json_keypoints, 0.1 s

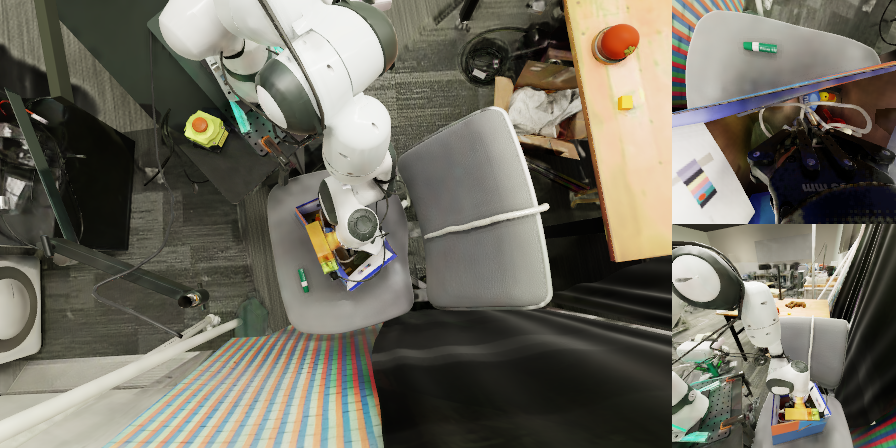R 462 -94 -265, -6 -11 -99, -95 32 2, 6. Camera 508 -150 942, -7 6 -100, 65 76 0
{"arm": {"points": [469.6, -81.4, -145.8, 474.6, -98.5, -265.1, 450.2, -90.2, -264.6]}}

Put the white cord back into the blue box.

{"arm": {"points": [462.4, -77.6, -158.6, 466.2, -105.1, -275.8, 447.3, -98.8, -276.2]}}
